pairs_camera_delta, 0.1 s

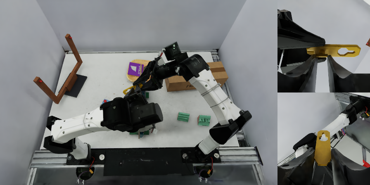R 0 -30 697, -84 27 47, 51 71 49, 26. L -9 -10 676, 16 -41 90, -85 40 34, 19. Camera 959, -2 -51 -86

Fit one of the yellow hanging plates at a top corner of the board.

R: position x=-1 y=-2 z=+4 rotation rx=-0.3 ry=+1.2 rz=+0.9 grip=-26 | L: position x=-2 y=+1 z=-1 rotation rx=-0.9 ry=+0.6 rz=+0.2 grip=-19
